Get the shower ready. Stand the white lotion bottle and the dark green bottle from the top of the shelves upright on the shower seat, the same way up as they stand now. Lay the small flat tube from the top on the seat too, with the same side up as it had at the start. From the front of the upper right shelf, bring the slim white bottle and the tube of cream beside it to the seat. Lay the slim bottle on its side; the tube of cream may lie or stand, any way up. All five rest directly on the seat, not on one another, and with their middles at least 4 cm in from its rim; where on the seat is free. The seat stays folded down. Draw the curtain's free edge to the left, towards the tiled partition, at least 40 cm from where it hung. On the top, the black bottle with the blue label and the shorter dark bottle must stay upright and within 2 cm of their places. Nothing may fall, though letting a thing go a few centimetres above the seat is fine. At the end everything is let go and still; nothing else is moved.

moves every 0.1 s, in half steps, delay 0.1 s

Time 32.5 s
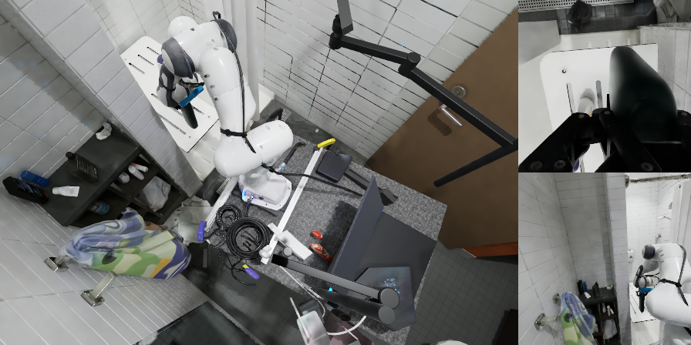C571 R406819449499600498433498426045e462667397

R372594591493496504490
R388600582496496501490
R400604577500494500490
R418608567502492499490
R432612559503492497490
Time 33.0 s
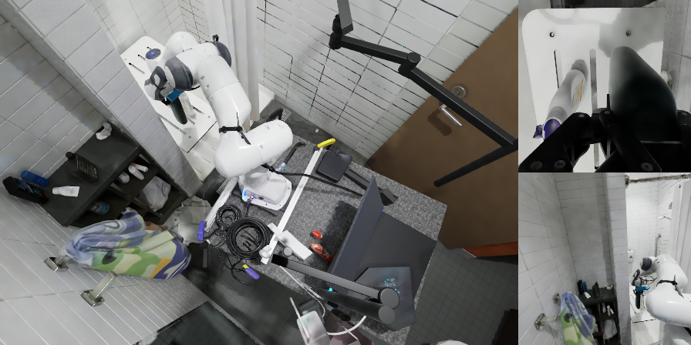C571 R389831461498600497437497422045e456690401

R454606545503494497490
R469600535
R483588526
R489576518
R491560514
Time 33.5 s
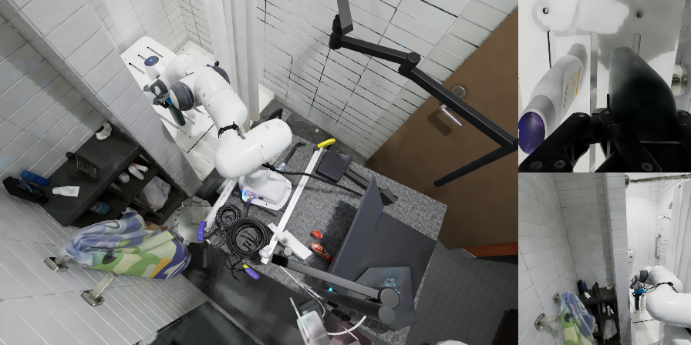C571 R383848467499600498441498420045e453715398

R492548509
R492530507
R493520504
R493512501
R495508497
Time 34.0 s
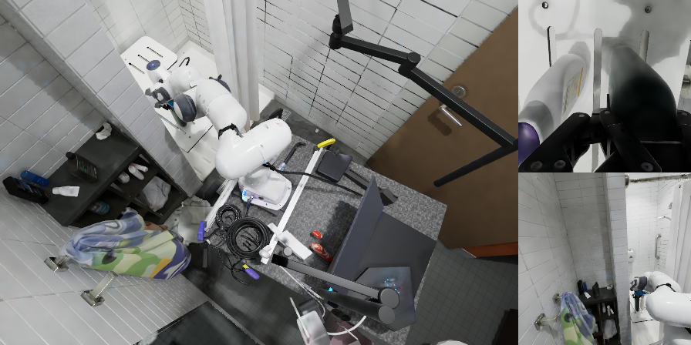C571 R383854469499600500441499419045e453727395

R496506495
R496508493
R495506497
R491502502
R491496508
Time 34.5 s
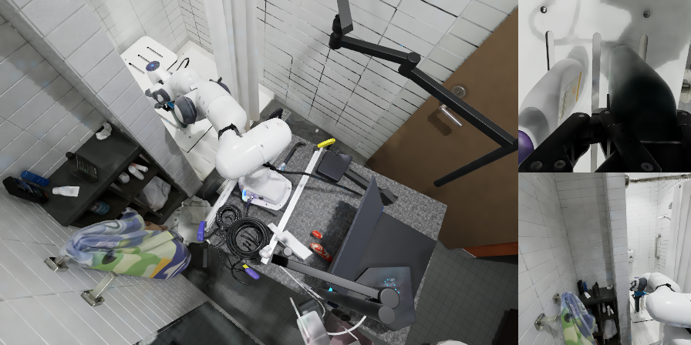C571 R383856467501600498441499420045e453729394

R492492509
R495492507
R498494504
hold
hold
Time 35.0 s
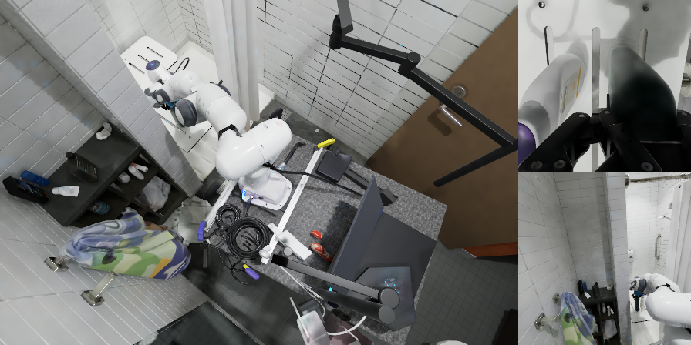C571 R382855469499600499440498420045e453731393

R502502496
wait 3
R502500499500500500522
R502498499500500500522
R502498499500500500522
R502498499500500500516
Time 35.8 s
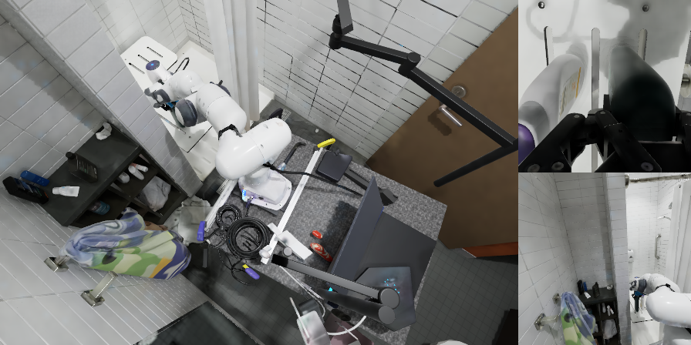C571 R382855469499600499440498420058e453731393

R503492497
R505486496
R507456496
R510426499
R527400495499496496490
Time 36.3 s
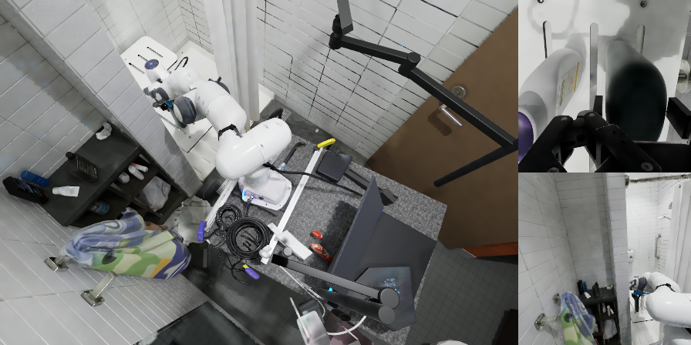C571 R380852469498600499441498419067e452725394

R542382487499492493490
R574392467498480489490
R603406450498468483500
R634426428500450479500e525312507
R652440412501438477500e530322495
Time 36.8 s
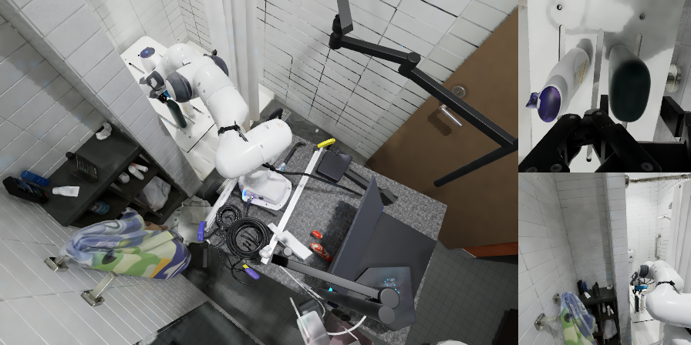C571 R386834468501600499449499414057e453699400

R664454396500428476500
R666462383499420474500
R660472376496416477500
R653478374494414478500
R639484373491414481500
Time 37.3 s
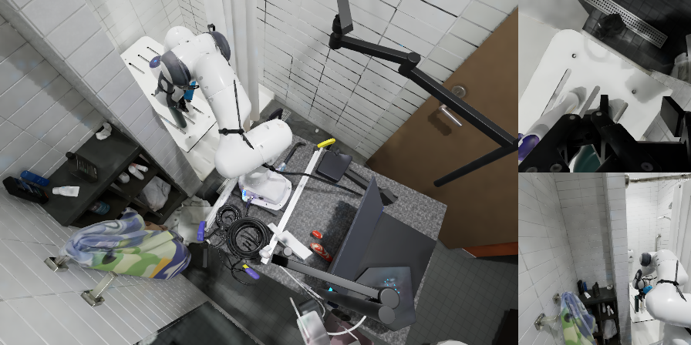C571 R416828449517598502498502400057e457674398

R627488375490414479500
R610490377489412481500
R596490379489412481500
R577492379487412482500
R566492381486410481500
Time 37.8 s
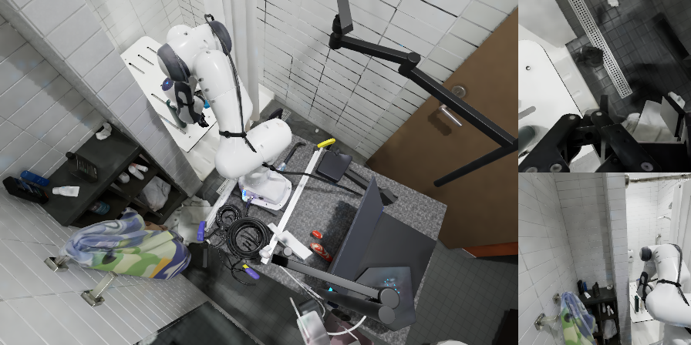C571 R438828426528596505548490413057e458663393

R547494384489410481500
R534494387490410479500
R514496389494410481500
R500496391496410480500
R479498394501410483500
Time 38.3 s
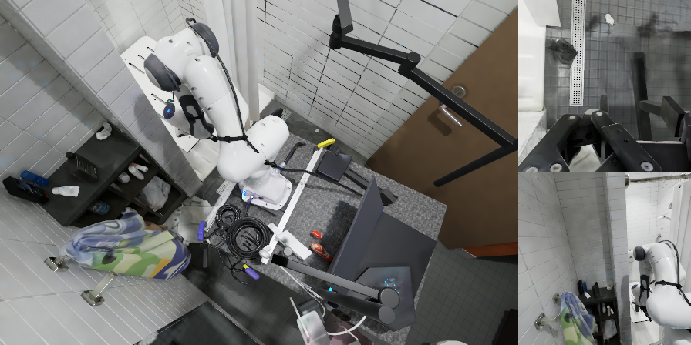C571 R446829403536592514584475451057e449660382

R466498397505410485500
R443500401515410490500
R424502404519410494500
R394506407525412505500
R372510405528414510500
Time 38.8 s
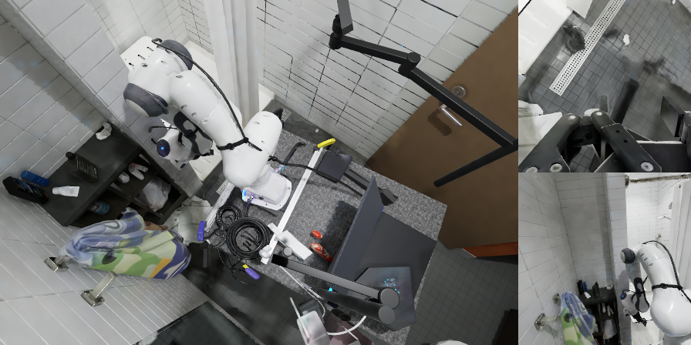C571 R436829382528589537595470502057e437660363

R344514410530420522500
R323518416532422530500
R302520426531428539500
R293522431530434543500
R290520439525440547500
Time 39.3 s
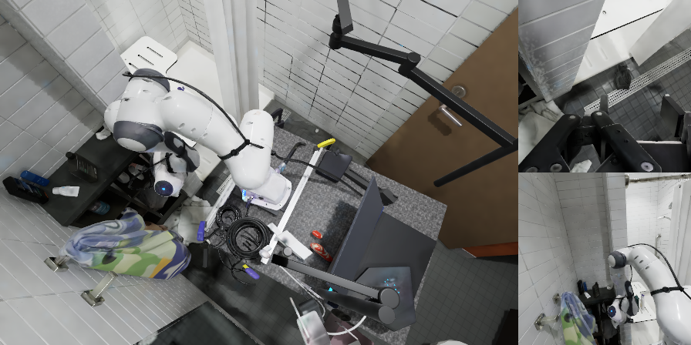C571 R409828366491580559589479542057e429662342

R290518445522444547500
R295516454521446548500
R299514458518450548500
R320514461514456543500
R338514464513460539500
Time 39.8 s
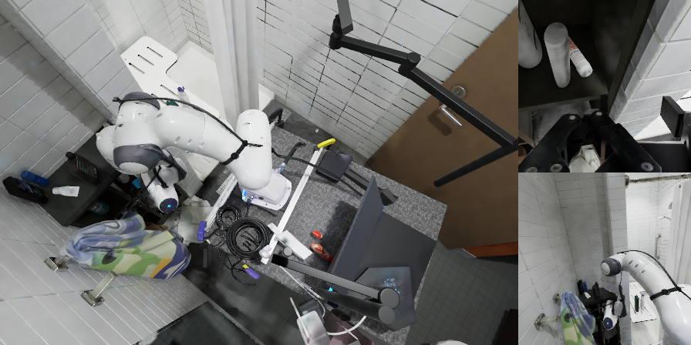C571 R375826359452563561575493566057e425670331

R374516472508470530500
R402516477505476524500
R435516480502482517500
R454514481501486513500
R467512484498490510500
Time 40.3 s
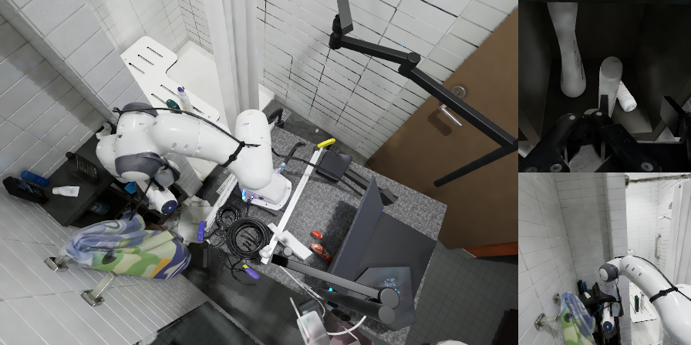C571 R361827358439554558568496574057e423676329

R471512483497492508500
R471510483497492508500
R473512484497492508500
R477512486498492507500
R486512491498496504500
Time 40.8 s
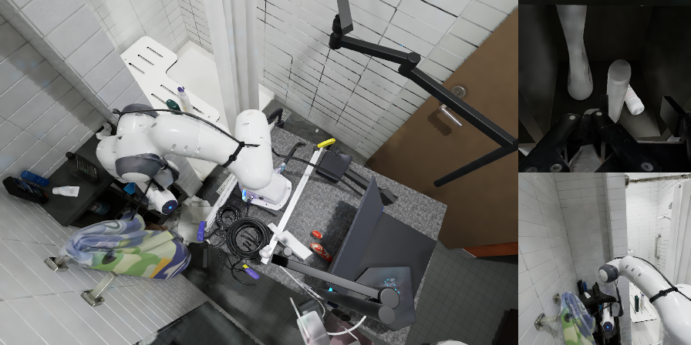C571 R359827356436552556566499575057e423677328

R493508495
R496502498
hold
R500494503
R503496503
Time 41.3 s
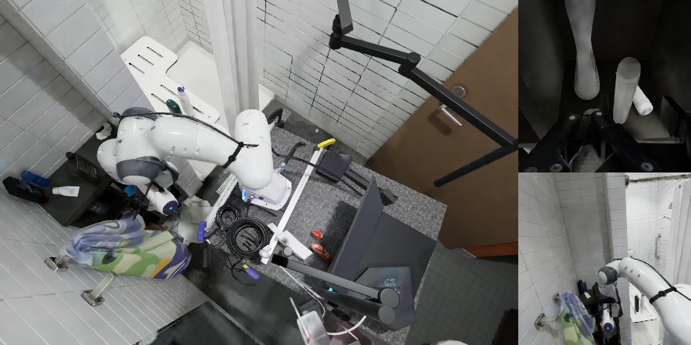C571 R357829355435552555565500576057e422679327

R503496500
R503496500
R503496500
R503496500
R503496500
R503496500
R495504507
R488512516
R473526529
R459540538
R456552541
R456560541
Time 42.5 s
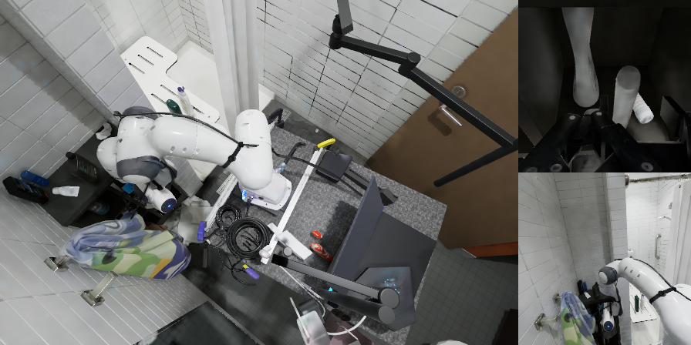C571 R354829359434551555565500576057e422681329

R459562536
R463560530
R464556526
R464552526
R469546522
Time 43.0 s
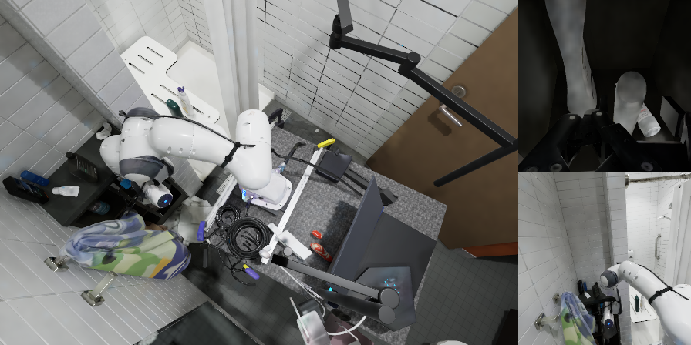C571 R348835365434551556565502576057e420688332

R472542519
R479534513502498496460
R488528508502498496460
R493524504502498496460
R494522502502498496462
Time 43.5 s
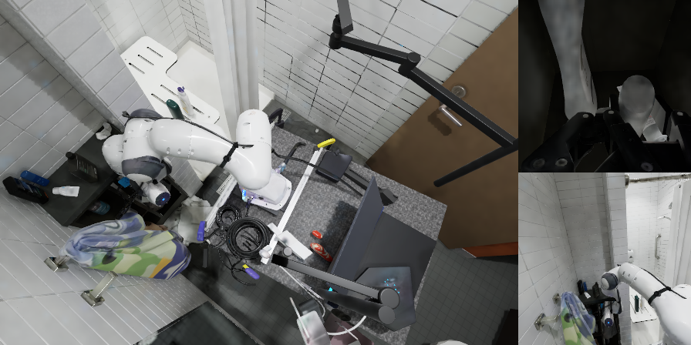C571 R344838367434551556565502576035e420693334

R497520503502498496469
R497520503502498496469
R497520503499498496469
R500520503
R503520503
